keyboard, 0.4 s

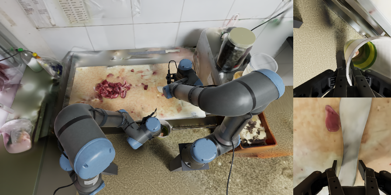R 218 1044 596, 0 100 0, 6 0 100, 47. L 55 1100 289, 9 99 9, 72 -13 68, 8. Camera 1058, -1 89 46, 100 1 0

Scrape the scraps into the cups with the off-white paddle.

R> a6 s24 q1 x1 L> x8
